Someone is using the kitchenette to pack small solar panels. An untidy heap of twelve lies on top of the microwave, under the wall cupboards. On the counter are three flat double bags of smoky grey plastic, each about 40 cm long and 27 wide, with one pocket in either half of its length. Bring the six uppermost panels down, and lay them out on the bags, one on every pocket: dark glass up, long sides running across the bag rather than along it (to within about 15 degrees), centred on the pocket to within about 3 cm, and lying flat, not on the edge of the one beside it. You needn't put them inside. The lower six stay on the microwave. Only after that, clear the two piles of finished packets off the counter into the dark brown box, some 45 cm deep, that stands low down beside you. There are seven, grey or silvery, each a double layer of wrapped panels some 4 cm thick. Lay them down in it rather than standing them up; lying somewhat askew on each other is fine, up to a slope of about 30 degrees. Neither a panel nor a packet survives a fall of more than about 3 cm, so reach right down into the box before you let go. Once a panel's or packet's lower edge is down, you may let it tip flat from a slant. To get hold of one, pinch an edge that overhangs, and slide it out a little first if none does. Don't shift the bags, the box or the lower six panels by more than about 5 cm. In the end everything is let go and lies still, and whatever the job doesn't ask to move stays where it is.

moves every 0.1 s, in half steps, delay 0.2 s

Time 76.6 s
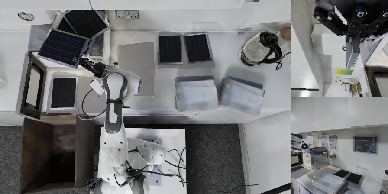C575 R421747360409508541492400500015e484729216

R480490433498520497490
R477492429497524495490
R476494428497526495490
R479494435498526497490
R478500434499528494490
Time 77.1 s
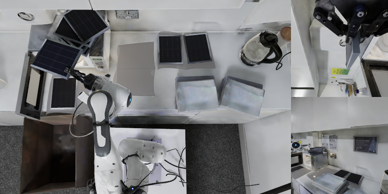C575 R413747347412514546486401503015e485740200

R480504433497532492490
R486504443497532492490
R485510441494536490490
R486516443494542490490
R492510456496538493490
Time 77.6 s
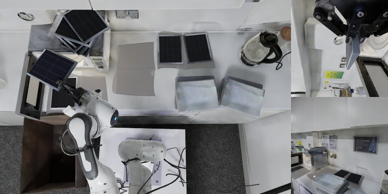C575 R404751334420522555480403510015e487753188

R490514461497542492490
R493518469495546491490
R496528479495552491490
R497532483496554493490
R502534496499556494490
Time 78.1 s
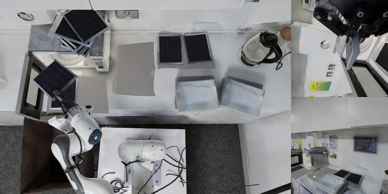C575 R398762324436538567473407526015e488764182

R508536509499556494490
R516540523499556494490e435592493
R520542532500556496490e437574501
R515518528504540500490
R514518531504536500490
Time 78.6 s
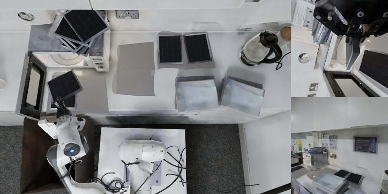C575 R398778322463551577476414545015e482778178

R517522534504534500490
R516518533504530500490e467510511
R519524538506530499490e465504512
R521530541506528499490
R516528537504524500490
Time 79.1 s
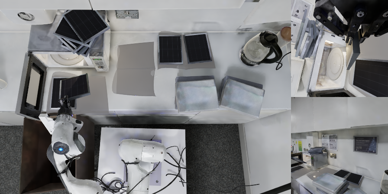C575 R402791326483557580485418555015e475783179

R521532541503522498490
R522528543503520498490e468484517
R522524543506516499490e471480518
R511506533507510500490
R506500529507506500490
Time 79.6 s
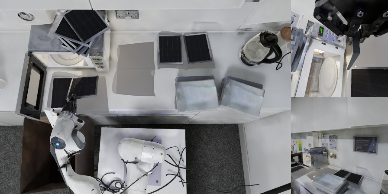C575 R409803332498560580493421560015e470784181

R505492527510504501490
R506492529512502500490
R506490529512502500490e492476510
R505486527513500499490e494474509
R504484526513500502490
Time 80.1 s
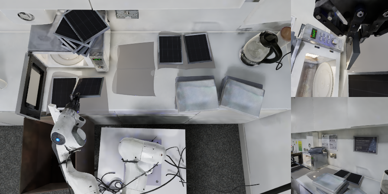C575 R412809335504563578496422563015e467783183

R500484523513498502490
R500484523513498502490
R501484525512500500490
R500480523512498500490
R496474521513498502490
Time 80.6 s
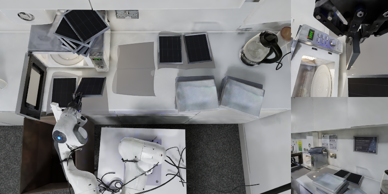C575 R415813337506563577497423563015e466780184

R493470519514496501490
R492468517514496501490
R491468515514496501490
R491468515514496501490
R492472514513496502490
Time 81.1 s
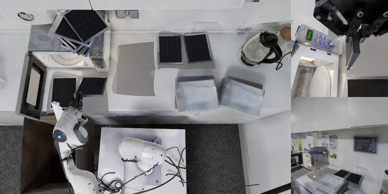C575 R415813338507563577497423563015e466780184

R495480510508498502490e501490502
R497488507
R499496503
hold
hold
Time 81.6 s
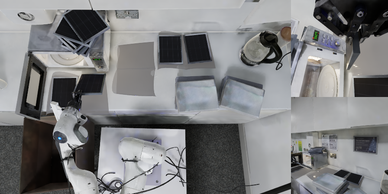C575 R414810339506558581497419559015e466780184

hold
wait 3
R501514497
R500530496500502500490
R500540496
R500544496
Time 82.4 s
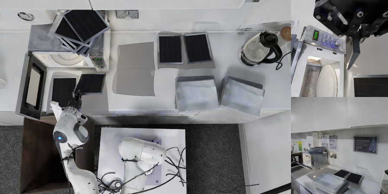C575 R414810340506559581497419559015e466779185

R499534498
R499526498
R497516499
R497512499
R497508499
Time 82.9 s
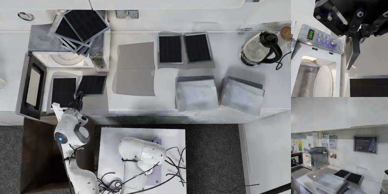C575 R415816339508558581496419559015e466780184

R497506499
R497508499499500503519
R497508499499500503519
R497508499498500501518
R500510500498500501510
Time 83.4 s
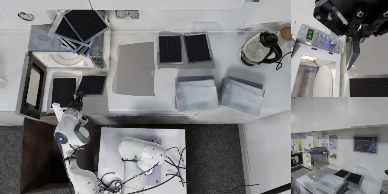C575 R414816339507558581497419558019e465780184

R501530490499500498509
R502550480499500498508
R504568472499500498515
R508576467499502498509
R510580466500502500506
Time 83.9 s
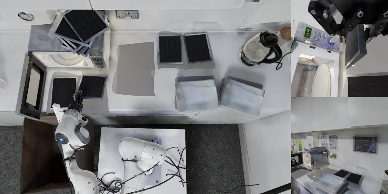C575 R413820338506558581497419559043e466781184

R511580465
R512582469
R511584472
R511556468
R509530461
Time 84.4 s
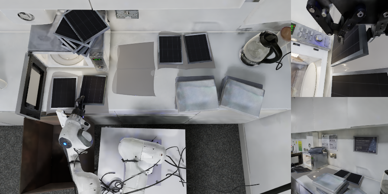C575 R413836333506559580497420560050e468784182

R507506454
R507500446e562512471
R512480443e569508471
R516460446
R520434452498504497500
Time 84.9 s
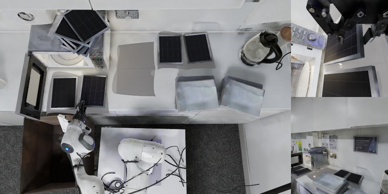C575 R412841327505558581498419558050e473786180

R520418457498506497500
R519404462497506495483
R518396468497506495483e549490488
R517390471497506495487e541486491
R517390471496504493500
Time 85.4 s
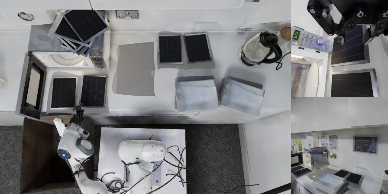C575 R412826321504557582498418558042e482785176

R513390468494504494500
R511390468495502491500
R510388466495502491500
R510388466495504491500e514478503
R510388466495504491500e512472504
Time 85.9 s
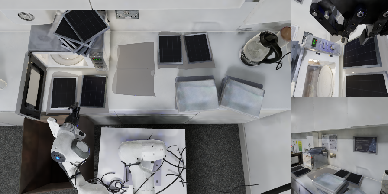C575 R413803318504557582500418557034e487782176

R508388467495504491500
R508428471492502491500
R508466479492502491500
R509496488492504491500
R511508491492504491500
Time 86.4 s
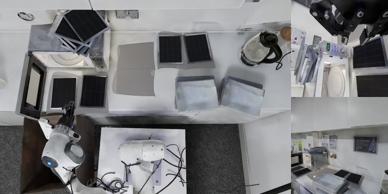C575 R413782314503556583500417556034e489779176

R511510491492504491500
R511510491492504491500
R507508493493504493500
R504504495494502494500
hold
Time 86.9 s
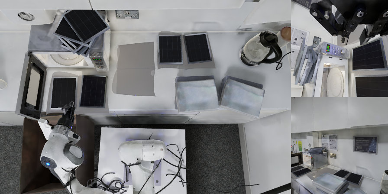C575 R414782313505557582498418557034e489779176

hold
hold
hold
hold
hold
